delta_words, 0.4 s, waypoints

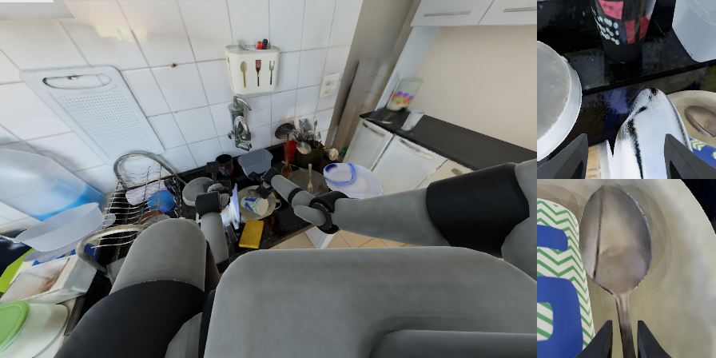R -60 645 511, -34 91 24, 59 0 81, 15. L -219 482 440, -12 57 81, 99 -1 16, 45. Base. Camera 609, -3 72 70, 100 4 0

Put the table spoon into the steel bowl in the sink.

R left 3 up 4 away 3 close 15 L right 1 away 1 cw 1 tipright 1 open 1 B500500500
